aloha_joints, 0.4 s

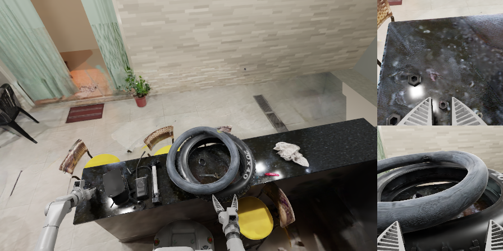R joints -143 5 9 -166 5 -23 7, 359 -264 156, 94 -1 -35, -1 -100 0, 119. L joints 102 72 -30 -90 -70 51 -6, 484 615 20, 58 6 -81, 9 -100 -2, 24. Camera -57 -53 1269, 67 -1 -75, -2 -100 -1
[1.785, 1.263, -0.525, -1.573, -1.214, 0.891, -0.105, 0.20, -2.496, 0.090, 0.157, -2.891, 0.088, -0.410, 0.115, 0.99]

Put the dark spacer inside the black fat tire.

[1.742, 1.235, -0.516, -1.576, -1.183, 0.914, -0.121, 0.00, -2.496, 0.090, 0.157, -2.891, 0.088, -0.410, 0.115, 0.99]
